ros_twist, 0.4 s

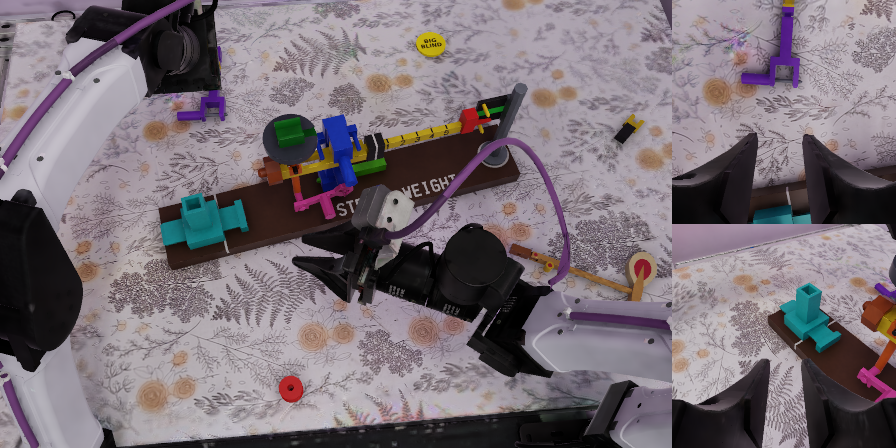R 223 37 166, 42 91 0, 91 -42 0, 25. L 488 176 150, 64 1 -77, 1 -100 -1, 32. Camera -47 19 813, 42 -2 -91, -7 -100 -1

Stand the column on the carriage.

right_twist: {linear: {x: 0.000, y: 0.000, z: 0.000}, angular: {x: 0.00, y: 0.00, z: 0.00}}
right_gripper: {position: 0.026}
left_twist: {linear: {x: 0.086, y: 0.010, z: -0.175}, angular: {x: 0.01, y: -0.07, z: -0.04}}
left_gripper: {position: 0.032}
